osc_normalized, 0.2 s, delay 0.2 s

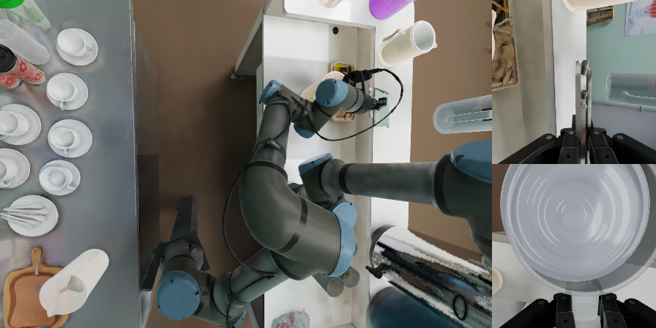R 151 -835 463, 0 -3 -100, -99 16 0, 27. L 287 -574 302, -31 -86 -41, -13 -39 91, 9. Camera 353 87 972, -13 -20 -97, -33 -92 23

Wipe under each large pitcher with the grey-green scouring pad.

[0.125, 0.223, -0.018, 0.000, 0.000, 0.000, 0.99, -0.044, 0.231, 0.078, 0.000, 0.000, 0.000, 1.00]
